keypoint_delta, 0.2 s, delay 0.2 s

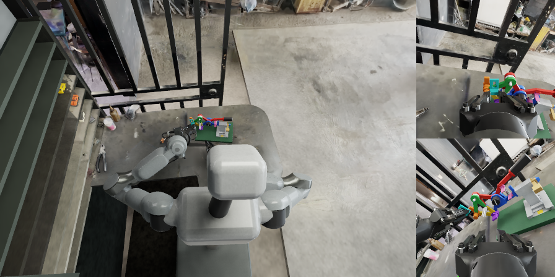R -4 1150 623, -41 34 85, 74 66 10, 26. L -92 1119 724, 18 56 81, 96 -29 -1, 20. Camera 1283, 0 87 49, 100 0 0

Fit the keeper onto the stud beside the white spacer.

R500500500497497499503503500 L516501495479502503516488504
